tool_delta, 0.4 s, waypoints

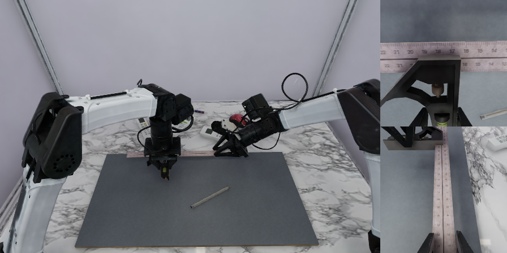R 82 579 550, -82 57 -3, -3 1 100, 23. L -86 571 484, -2 100 -1, 100 2 4, 28. Camera 656, -1 65 76, 100 1 0

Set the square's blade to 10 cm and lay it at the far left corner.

R525500531499500499477 L500503499498500500472
